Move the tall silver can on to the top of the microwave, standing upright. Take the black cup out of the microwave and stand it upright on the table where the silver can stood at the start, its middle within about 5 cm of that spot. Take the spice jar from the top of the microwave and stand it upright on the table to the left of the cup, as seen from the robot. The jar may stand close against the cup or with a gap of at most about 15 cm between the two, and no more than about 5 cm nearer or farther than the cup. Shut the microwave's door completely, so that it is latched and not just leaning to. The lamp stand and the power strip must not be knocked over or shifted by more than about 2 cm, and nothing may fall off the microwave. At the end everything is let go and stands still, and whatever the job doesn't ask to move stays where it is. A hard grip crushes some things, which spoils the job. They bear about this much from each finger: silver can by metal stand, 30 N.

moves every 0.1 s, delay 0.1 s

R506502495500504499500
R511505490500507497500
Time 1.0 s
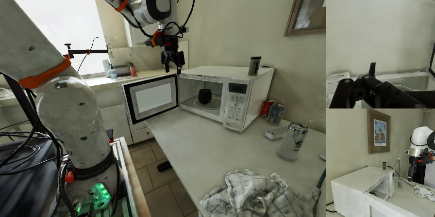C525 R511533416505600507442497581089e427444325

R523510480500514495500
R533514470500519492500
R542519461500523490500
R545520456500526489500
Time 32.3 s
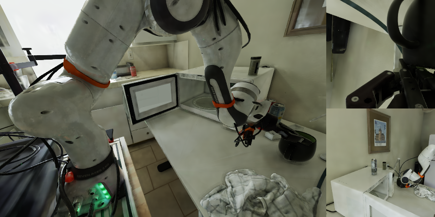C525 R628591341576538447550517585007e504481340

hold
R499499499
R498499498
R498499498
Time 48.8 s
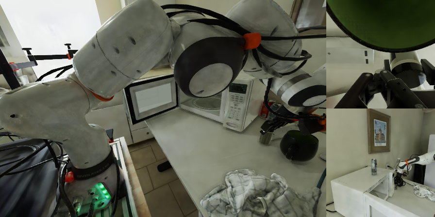C525 R618605377490591539404501474063e516503321

hold
R500497500
R500497500
R499498500
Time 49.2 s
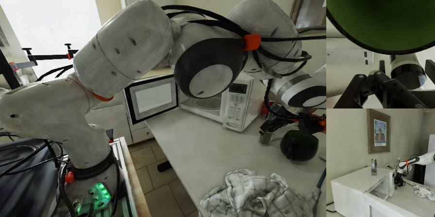C525 R618605377490591539404500474065e516504321

hold
hold
hold
hold
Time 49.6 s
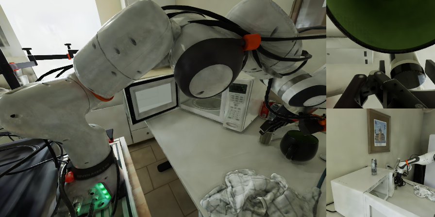C525 R618604377489591539404500473065e516503321

hold
R501487498
R501475496
R501457493
R500442491
R490431487
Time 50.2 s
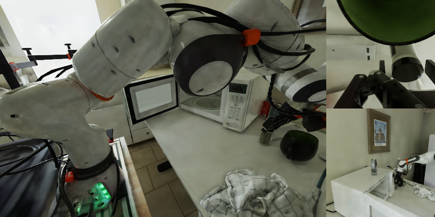C525 R619597375490592538404501472065e515500320

R480426483
R460429476502502501494
R441435471502502502494
R425443475500509503491
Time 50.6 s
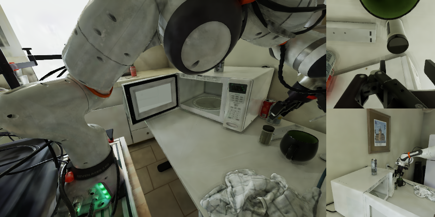C525 R617575370491592539404502473058e508486317

R415450481498515504500
R417462492495523503493
R421473500493528503500
R429483506491531503495
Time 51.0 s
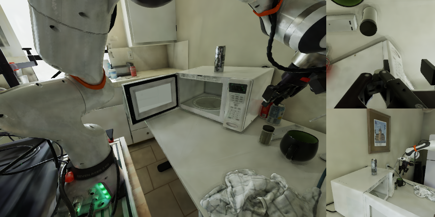C525 R599560368494591541401498489051e492466315

R436488508491532503500
R444491509491533503500
R450491510492534502500
R455492511492534502500
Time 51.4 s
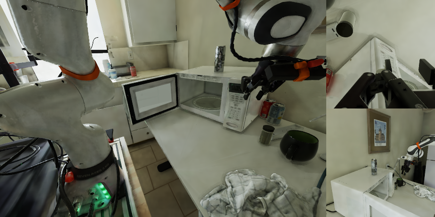C525 R585555374500594534402493518049e476453323

R457492513492534501500
R459491515492534501495
R459491516492533501495
R458490518493533501493
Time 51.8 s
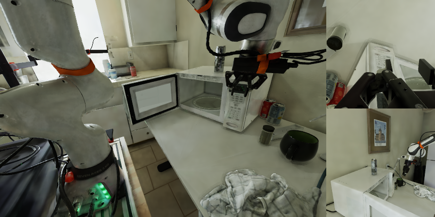C525 R574552380505596526412492547043e464448330

R457490519492533501500
R452489522492533502495
R448489524491533502500
R439488529490531502493
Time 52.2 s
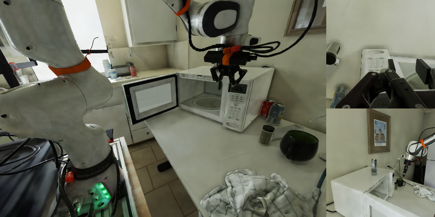C525 R563548391507598519431491572038e452445337

R432487532489530502495
R428486535490525501491
R427487536491522501495
R427488536493516500491
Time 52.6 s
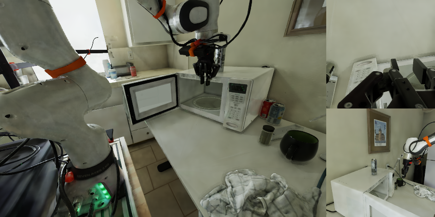C525 R543543405506599509451496587027e438445343

R428489538495512500495
R428491539497506499489
R429492540498502498494
R430493541499499498489
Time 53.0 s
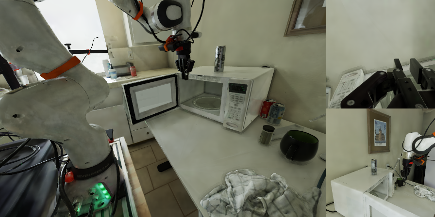C525 R521538421506600504455499589016e424446345

R430494542499497498495
R431494543499496498491
R432493545500495499495
R434491549501495499491
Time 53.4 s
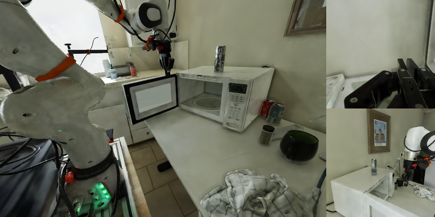C525 R499535436508600504448501586006e415448345

R436491552501495500500
R440493557501494501495
R443495562500494501500
R448497567500494502500
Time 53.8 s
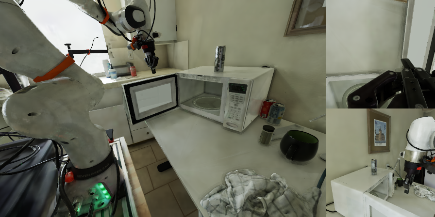C525 R478532453510599506441501581000e413449346

R456497570500494502500
R474497551500496503500
R477503550501497504500
R475510553501496503500
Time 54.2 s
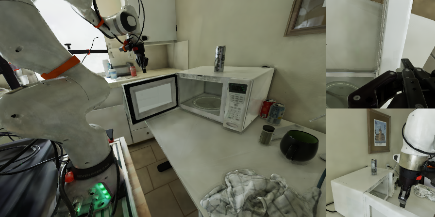C525 R465533470510599506435502576000e417451354

R480533542500497502500
R486553528
R497558515
R505555509
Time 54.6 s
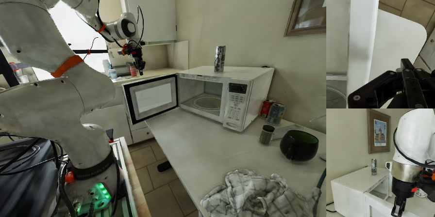C525 R458542479507600505433501574000e417454362

R508538507
R508523506
R506512506
R504507506503500502500
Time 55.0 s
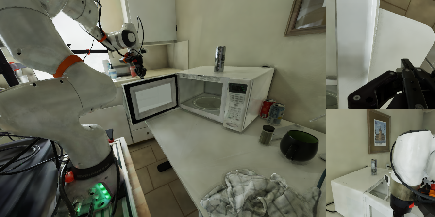C525 R459550479510599504433504574000e414457366

R503506506503500502500
R503506504
R501506502
R500504501
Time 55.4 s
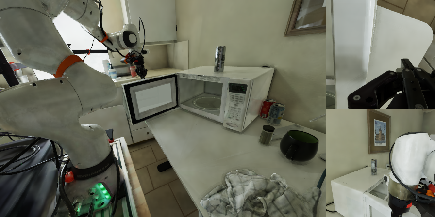C525 R460551481508599506433501574000e414457367

R499502500
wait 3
R506499490
R512499480
R520499466501502499500
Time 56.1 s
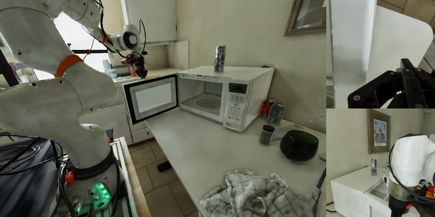C525 R462552480508599506433501575000e414456365

R523498454501503499500
R526498442502505499500
R528500435502507499500
R534504431502510499500
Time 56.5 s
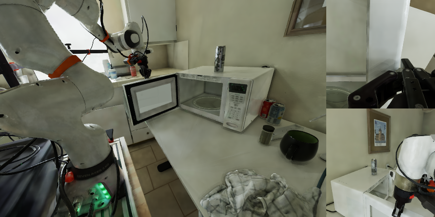C525 R473549465513599510438500578000e415452356

R539509432502512498500
R546510438501513496500
R551508443501513494500
R557504450501512492500
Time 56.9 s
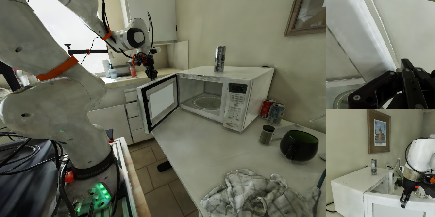C525 R485551451514598511447498585000e415449348

R562501454501512492500
R565500461501512492500
R568500466501512492500
R572501474500512491500
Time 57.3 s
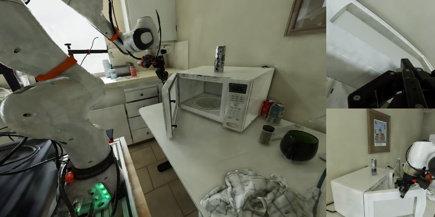C525 R504551441522597513459497591000e417448348

R575501480499512492500
R573503490499512493500
R569502501500512494500
R559500509501511496500
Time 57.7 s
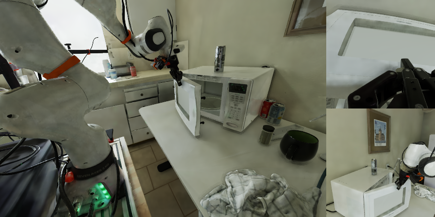C525 R529552435533594509471501596000e426449353

R550498514502510497500
R540496516502508498500
R534495516501507498500
R526495514500505498500
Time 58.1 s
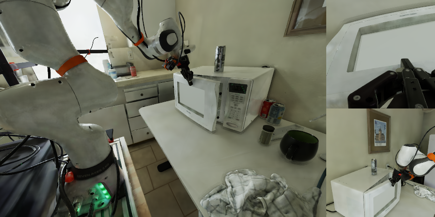C525 R541553438535593509477499597000e435449358

R520495513499503498500
R516496511498503499500
R515497510498502499500
R515497509498502499500
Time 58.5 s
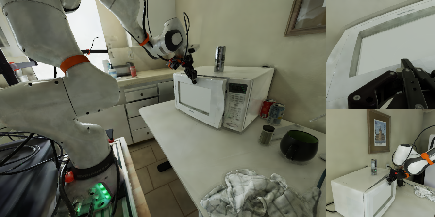C525 R546552441536593510478498597000e439451361

R514498509497502499500
R515497509497502499500
R518495511498501498500
R522493513498501497500
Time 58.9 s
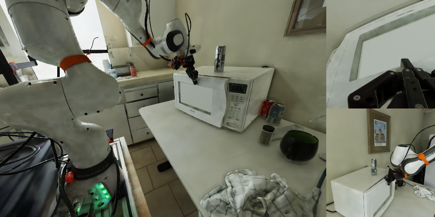C525 R547554442534594508479499598000e440452364

R525491514499500497500
R528489516499500496500
R531488518499500495500
R529487517500500494500
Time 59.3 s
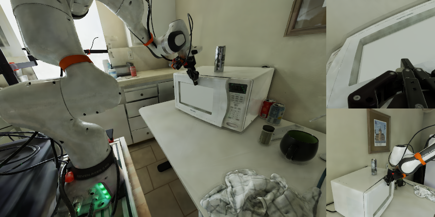C525 R548555443531595507479499598000e442454366

R527487515500500493500
R523487513500500493500
R520487511500500494500
R520486511500500494500
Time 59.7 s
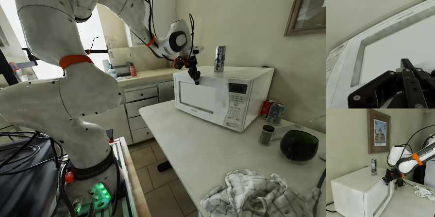C525 R550555444532595507479500598000e442455368

R520486511500500494500
R520486511500500494500
R520486511500500494500
R520486511500500494500
R520486511500500494500
R511488505500500494500
R503491499500500494500
R486490487500500494520
R470490475500500495520
R461486469500501497540
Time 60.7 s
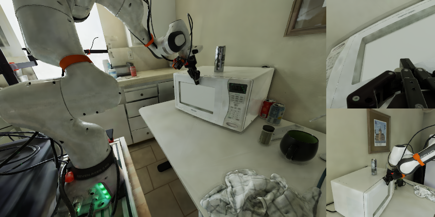C525 R549552442537593506479502598013e438453365

R461491474501501500540
R460492474502501502540
R471496479501501502537
R475495479500501501540
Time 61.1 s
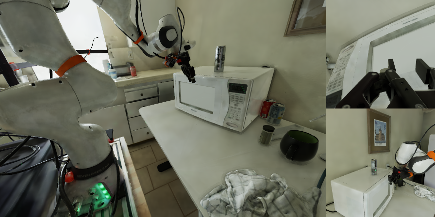C525 R538547435537592508479500598048e430449356

R477495481500501501540
R483496484499501501532
R488497487498501500523
R492499489498501499514
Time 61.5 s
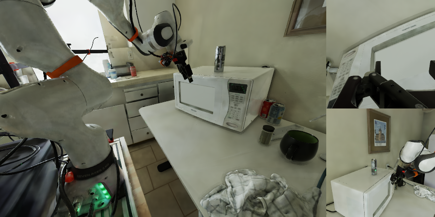C525 R534546432536593510479498598084e427448352

R494500490497501500505
R495501491
R496501492
R496500493
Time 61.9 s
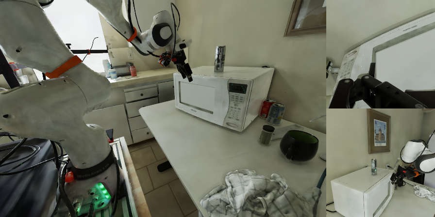C525 R533546431537593508479499598089e425448351

R497500495
R498500497
hold
hold
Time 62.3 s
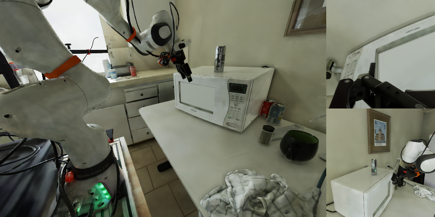C525 R532546430537593507480501598089e424448351

hold
hold
hold
hold
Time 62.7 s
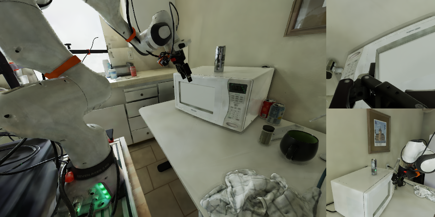C525 R532546430537593506480501598089e423448351

hold
hold
hold
hold
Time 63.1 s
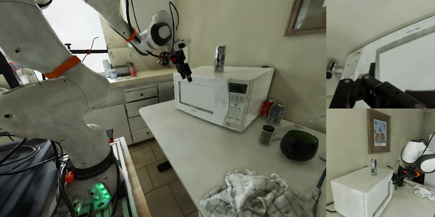C525 R532546430537593507480501598089e423448351

hold
hold
hold
hold
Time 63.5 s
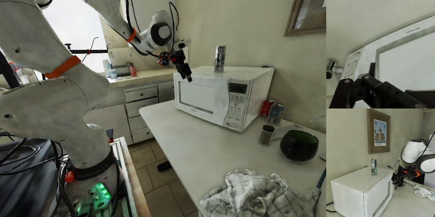C525 R532546430537593507480501598089e423448351

done
